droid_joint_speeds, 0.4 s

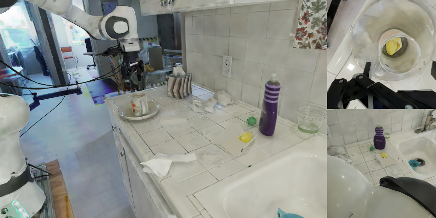R joints 57 12 -36 -110 9 121 79, 553 230 167, -1 1 -100, 88 48 0, 88. Camera 165 -685 460, 46 79 -41, 84 -54 -8

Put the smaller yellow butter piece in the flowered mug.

[0.01, 0.01, -0.01, 0.00, 0.01, 0.00, 0.00, 0.00]
